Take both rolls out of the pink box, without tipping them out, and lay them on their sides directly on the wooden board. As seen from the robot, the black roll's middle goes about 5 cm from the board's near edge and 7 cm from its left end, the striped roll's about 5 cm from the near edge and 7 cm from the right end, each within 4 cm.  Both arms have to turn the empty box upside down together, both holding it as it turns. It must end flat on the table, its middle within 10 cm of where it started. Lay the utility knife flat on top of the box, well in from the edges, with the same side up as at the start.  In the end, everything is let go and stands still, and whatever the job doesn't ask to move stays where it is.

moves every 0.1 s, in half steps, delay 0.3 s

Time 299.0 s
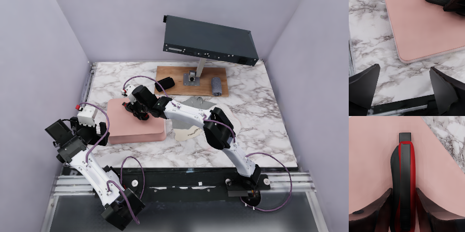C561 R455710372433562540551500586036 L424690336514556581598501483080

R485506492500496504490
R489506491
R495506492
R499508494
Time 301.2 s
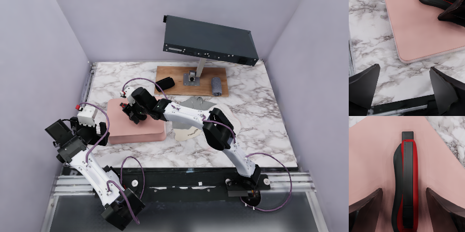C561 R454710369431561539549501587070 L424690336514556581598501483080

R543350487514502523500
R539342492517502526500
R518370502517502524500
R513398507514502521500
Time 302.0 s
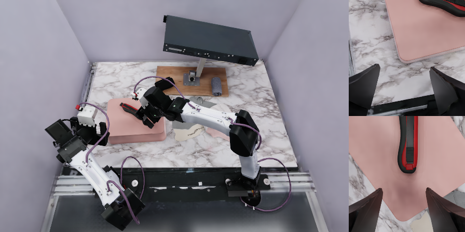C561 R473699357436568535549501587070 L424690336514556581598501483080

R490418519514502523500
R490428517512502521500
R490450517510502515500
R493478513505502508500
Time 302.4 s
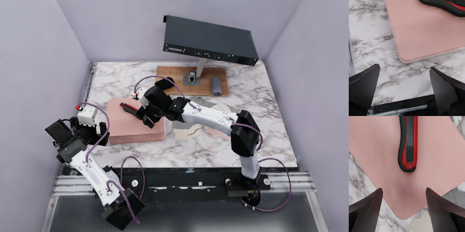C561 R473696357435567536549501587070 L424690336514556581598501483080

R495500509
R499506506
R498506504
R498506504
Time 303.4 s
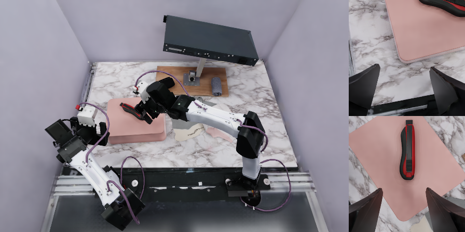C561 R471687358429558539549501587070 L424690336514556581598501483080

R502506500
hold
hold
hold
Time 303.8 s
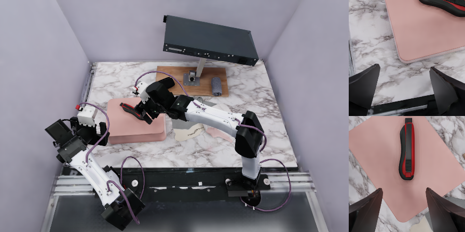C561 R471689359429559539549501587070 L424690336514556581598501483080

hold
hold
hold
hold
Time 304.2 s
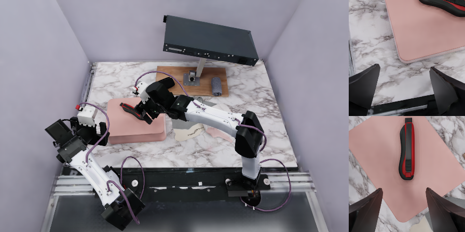C561 R471689359430559539549501587070 L424690336514556581598501483080

hold
hold
hold
hold
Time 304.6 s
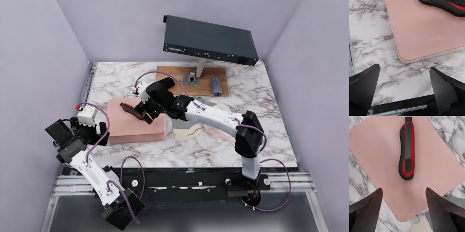C561 R471689359430560539549501587070 L424690336514556581598501483080

hold
hold
hold
hold
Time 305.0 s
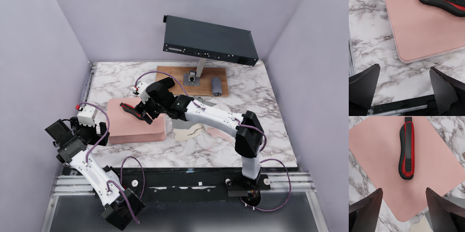C561 R471689359430560539549501587070 L424690336514556581598501483080

done
